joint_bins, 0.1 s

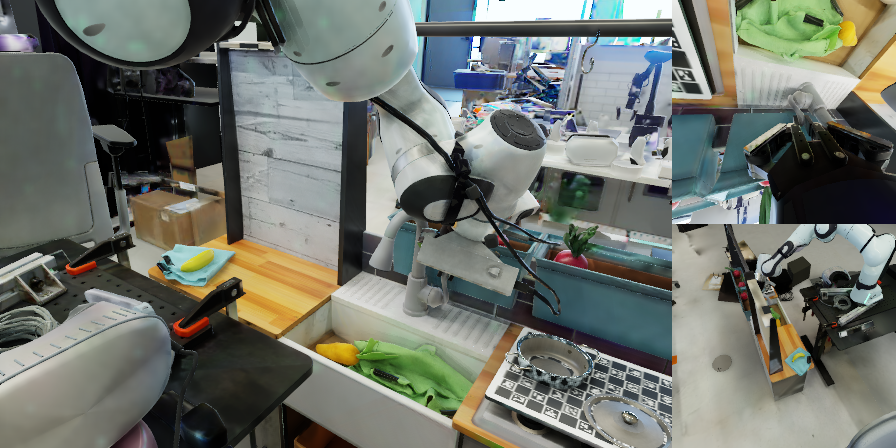R joints -55 71 34 -79 0 150 -60, 692 -286 101, 40 35 -85, -32 92 23, 13. Camera 18 -554 497, 73 56 -40, 61 -80 0

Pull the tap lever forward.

128 128 128 128 129 128 127 1
